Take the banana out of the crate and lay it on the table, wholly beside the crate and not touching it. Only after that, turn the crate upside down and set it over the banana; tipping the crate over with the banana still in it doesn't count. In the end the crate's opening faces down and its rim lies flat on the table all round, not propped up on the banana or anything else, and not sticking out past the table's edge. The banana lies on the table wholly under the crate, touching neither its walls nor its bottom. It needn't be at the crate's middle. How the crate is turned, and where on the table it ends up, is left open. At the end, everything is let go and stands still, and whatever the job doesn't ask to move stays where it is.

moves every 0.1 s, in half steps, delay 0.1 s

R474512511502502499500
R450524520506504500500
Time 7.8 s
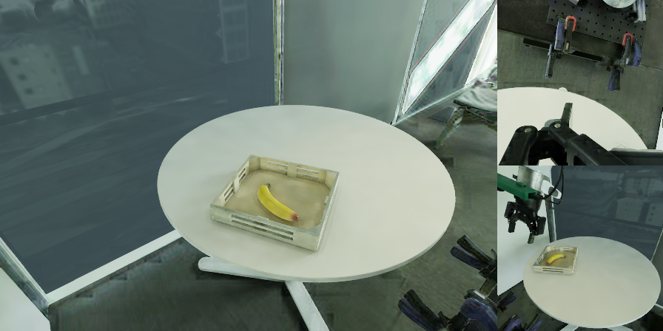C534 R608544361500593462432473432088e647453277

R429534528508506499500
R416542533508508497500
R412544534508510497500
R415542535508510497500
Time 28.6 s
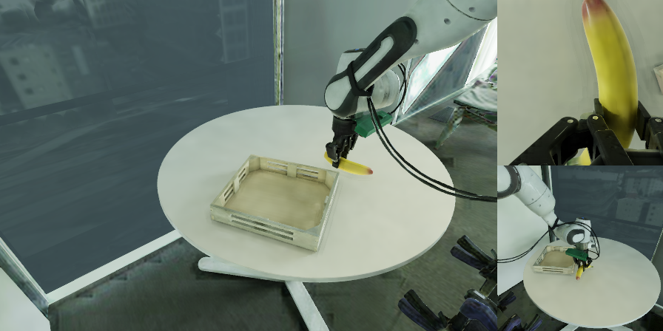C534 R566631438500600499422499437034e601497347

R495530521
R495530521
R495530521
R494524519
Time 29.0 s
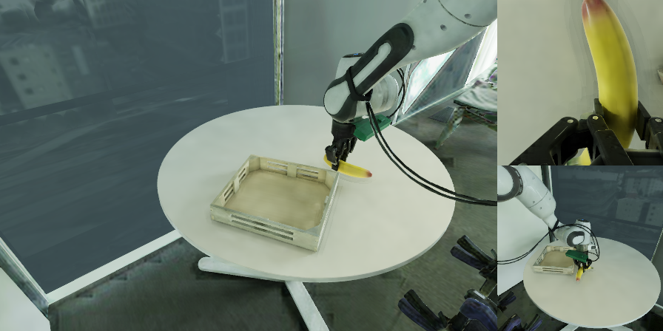C534 R566633438500600499423500437034e601499348

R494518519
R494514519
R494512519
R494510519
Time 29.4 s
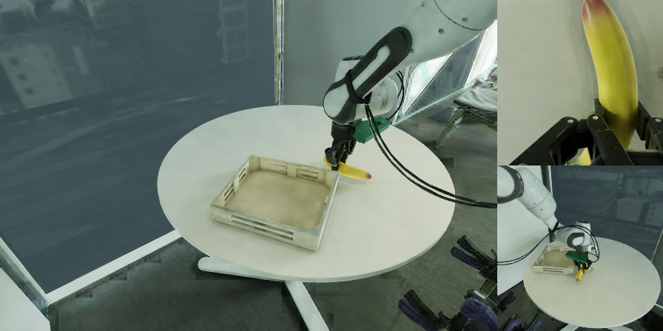C534 R566635438500600500423500437034e600500348

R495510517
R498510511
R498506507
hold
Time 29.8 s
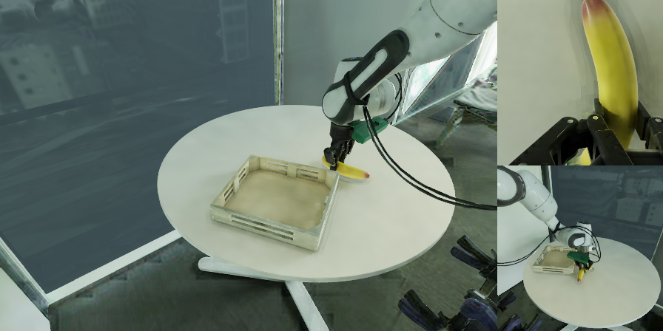C534 R565636440500600500423500436034e600502349

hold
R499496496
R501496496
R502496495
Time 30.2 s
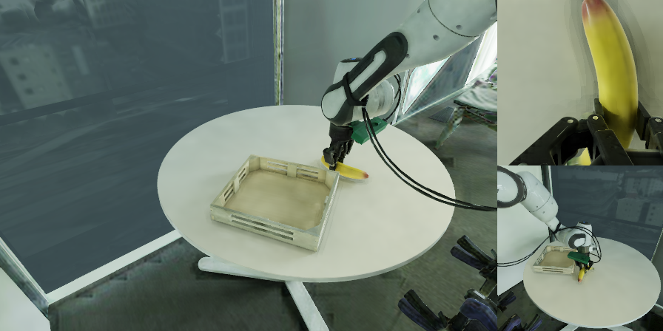C534 R565637441499600500424500435034e600503350

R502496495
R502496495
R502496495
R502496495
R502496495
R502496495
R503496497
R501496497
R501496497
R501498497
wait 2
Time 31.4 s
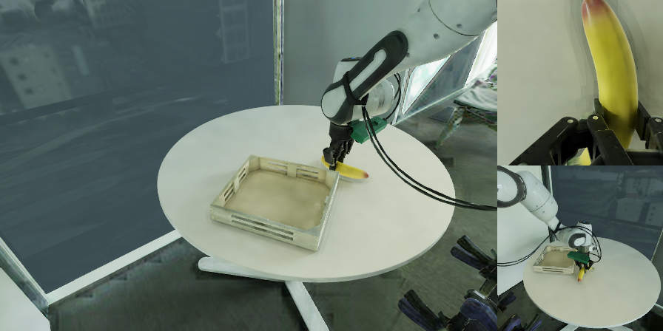C534 R565636440499600500424500435034e600502350

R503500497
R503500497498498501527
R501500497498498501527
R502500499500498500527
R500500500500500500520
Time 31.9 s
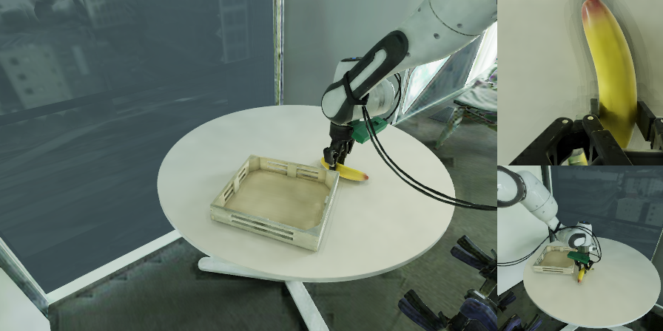C534 R565636440500600500424499435046e600502350

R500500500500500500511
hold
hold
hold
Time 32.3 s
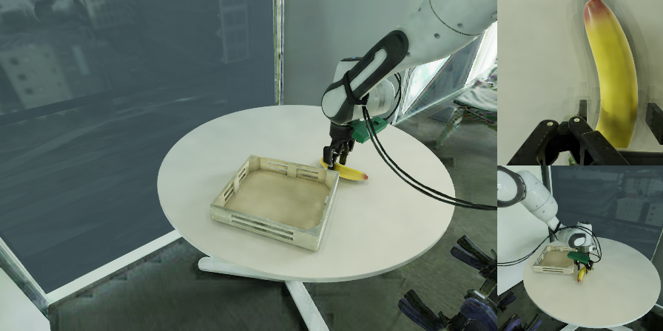C534 R565636440500600500424499435062e601502349

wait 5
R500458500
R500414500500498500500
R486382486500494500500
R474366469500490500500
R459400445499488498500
